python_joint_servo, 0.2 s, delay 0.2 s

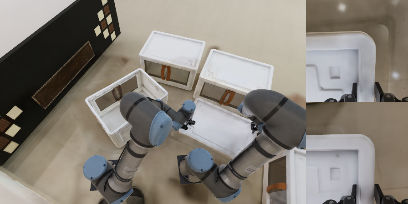R joints -142 -122 -116 -32 90 -18, 221 -758 129, 0 0 -100, -56 -83 0, 30. L joints -136 -128 -108 -25 92 -193, 335 -276 125, 12 -8 -99, 56 83 1, 30. Camera -192 -31 1280, 53 -2 -85, -6 -100 -2
right.servo_j([-2.479, -2.133, -2.027, -0.556, 1.568, -0.319])
right.gripper.move(0.030)
left.servo_j([-2.381, -2.242, -1.887, -0.441, 1.606, -3.361])
left.gripper.move(0.030)

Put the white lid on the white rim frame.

right.servo_j([-2.348, -1.843, -1.968, -0.906, 1.568, -0.264])
right.gripper.move(0.000)
left.servo_j([-2.298, -1.927, -1.909, -0.729, 1.600, -3.351])
left.gripper.move(0.000)
